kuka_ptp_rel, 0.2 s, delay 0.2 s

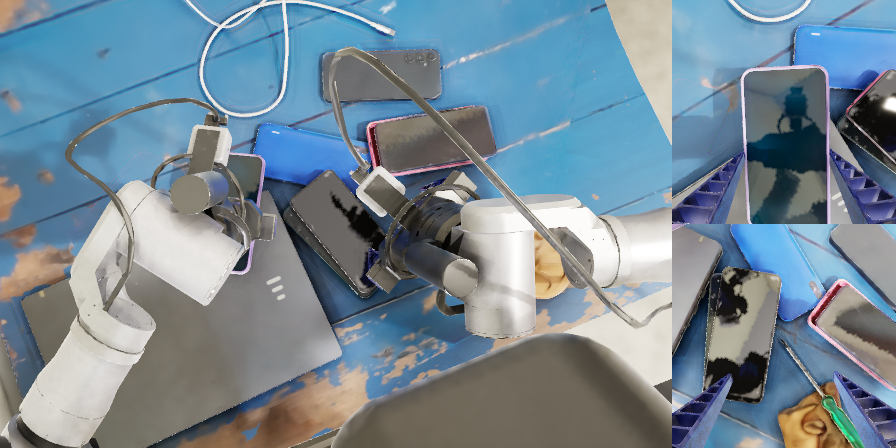R joints -29 -46 54 -133 -22 86 -43, 296 -116 69, 42 16 -90, 46 -89 6, 102. L joints -40 33 -38 -104 38 89 64, 389 88 70, 27 -16 -95, -48 -87 1, 82. Camera 180 19 997, 15 -6 -99, -38 -93 0

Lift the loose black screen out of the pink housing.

R: PTP_REL {A1 -0.90, A2 -5.30, A3 -2.30, A4 2.18, A5 -6.97, A6 -5.23, A7 -6.87}
R: GRIP(102.9)
L: PTP_REL {A1 -0.10, A2 -4.27, A3 -2.35, A4 -1.05, A5 -5.17, A6 3.40, A7 -7.36}
L: GRIP(41.0)
